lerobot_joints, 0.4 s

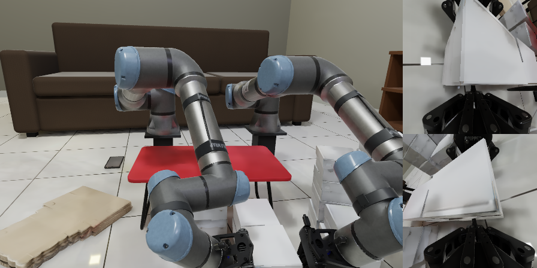R joints -77 -161 -60 -69 129 -72, 701 -53 54, -38 56 -73, 87 -6 -50, 0. L joints -86 -163 -46 -93 72 97, 710 85 59, -49 -35 -80, -86 5 50, 1. Camera 1203 -216 569, -95 12 -28, 12 99 1
{"right_j1.pos": -77.1, "right_j2.pos": -160.7, "right_j3.pos": -59.7, "right_j4.pos": -68.7, "right_j5.pos": 129.5, "right_j6.pos": -71.8, "right_grip.pos": 0, "left_j1.pos": -85.7, "left_j2.pos": -163.2, "left_j3.pos": -46.0, "left_j4.pos": -93.5, "left_j5.pos": 72.2, "left_j6.pos": 96.6, "left_grip.pos": 1}

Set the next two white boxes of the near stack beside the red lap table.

{"right_j1.pos": -76.1, "right_j2.pos": -157.1, "right_j3.pos": -68.2, "right_j4.pos": -63.0, "right_j5.pos": 130.0, "right_j6.pos": -70.8, "right_grip.pos": 0, "left_j1.pos": -85.4, "left_j2.pos": -158.4, "left_j3.pos": -56.6, "left_j4.pos": -87.6, "left_j5.pos": 72.2, "left_j6.pos": 96.9, "left_grip.pos": 0}
